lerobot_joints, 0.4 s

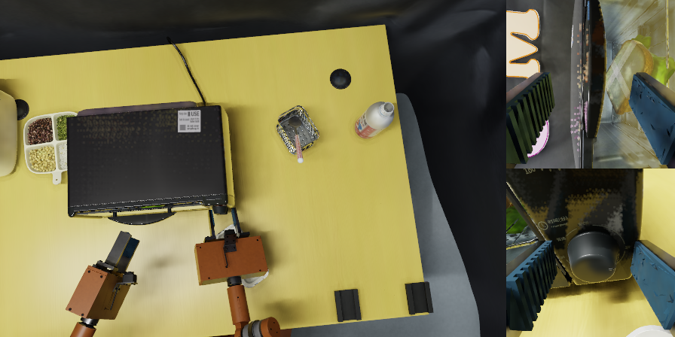R joints 96 -94 -125 -80 -33 20 52, 438 17 74, 86 38 -33, 31 -92 -26, 50. L joints -43 -95 125 -122 98 17 12, 341 192 210, 97 -16 -20, -21 -7 -97, 51. Camera 427 -65 1100, 14 3 -99, 20 -98 0
{"right_j1.pos": 96.0, "right_j2.pos": -94.1, "right_j3.pos": -125.2, "right_j4.pos": -80.2, "right_j5.pos": -33.3, "right_j6.pos": 20.4, "right_j7.pos": 51.9, "right_grip.pos": 57, "left_j1.pos": -43.5, "left_j2.pos": -95.2, "left_j3.pos": 125.0, "left_j4.pos": -122.4, "left_j5.pos": 97.6, "left_j6.pos": 17.0, "left_j7.pos": 11.8, "left_grip.pos": 57}

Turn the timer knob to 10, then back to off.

{"right_j1.pos": 96.0, "right_j2.pos": -94.5, "right_j3.pos": -125.4, "right_j4.pos": -80.3, "right_j5.pos": -34.3, "right_j6.pos": 21.4, "right_j7.pos": 50.7, "right_grip.pos": 0, "left_j1.pos": -43.5, "left_j2.pos": -95.2, "left_j3.pos": 125.0, "left_j4.pos": -122.4, "left_j5.pos": 97.6, "left_j6.pos": 17.0, "left_j7.pos": 11.8, "left_grip.pos": 57}
